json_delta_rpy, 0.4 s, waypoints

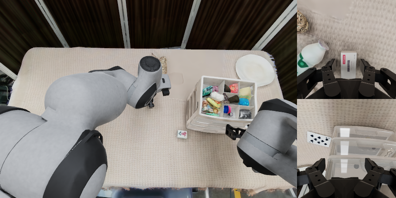R 428 -337 149, 54 5 -84, -9 100 0, 78. L 560 34 16, 0 0 -100, -96 -28 0, 50. Camera 234 18 853, 37 2 -93, 9 -100 2

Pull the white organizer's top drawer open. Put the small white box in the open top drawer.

{"right": {"position": {"x": -0.3, "y": -0.2, "z": 1.7}, "rotation": {"roll": 0.0, "pitch": -0.2, "yaw": 0.3}}, "left": {"position": {"x": -1.6, "y": 0.7, "z": 1.1}, "rotation": {"roll": 0.0, "pitch": 0.1, "yaw": 0.0}}}
